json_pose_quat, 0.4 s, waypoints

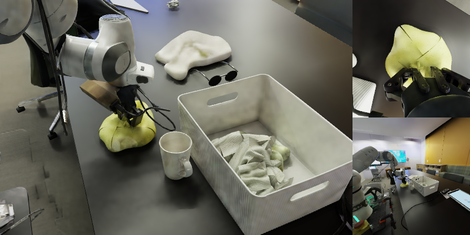R 491 480 18, 0 -1 -100, -39 92 -1, 36. Camera 329 -349 695, 28 74 -61, 93 -36 0
{"arm": {"position": [0.491, 0.480, 0.018], "rotation": [0.001, -0.201, 0.980, -0.004], "gripper": 0.036}}

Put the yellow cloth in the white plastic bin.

{"arm": {"position": [0.491, 0.481, 0.021], "rotation": [0.000, -0.202, 0.979, 0.002], "gripper": 0.000}}
